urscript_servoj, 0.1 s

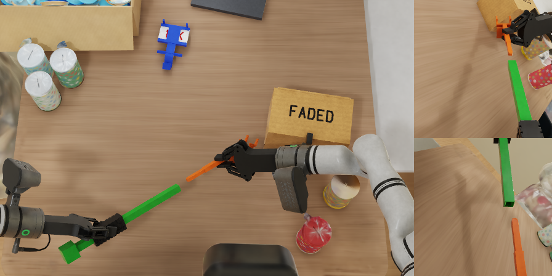R joints 38 111 -106 -38 -70 -60 23, 380 23 95, 14 86 -48, 67 28 69, 10. L joints -5 -67 112 65 51 83 -123, 220 249 159, 5 -81 -59, -47 -54 70, 23. Camera -6 51 1324, 34 0 -94, 1 -100 0
servoj([0.6637, 1.9363, -1.8563, -0.6645, -1.2266, -1.0534, 0.4043]) # right
rq_move(215) # right
servoj([-0.0812, -1.1742, 1.9513, 1.1348, 0.8934, 1.4500, -2.1494]) # left
rq_move(160) # left

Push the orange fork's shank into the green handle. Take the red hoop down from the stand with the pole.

servoj([0.6404, 1.9408, -1.8742, -0.7182, -1.2433, -1.0318, 0.4389]) # right
rq_move(255) # right
rq_move(255) # left
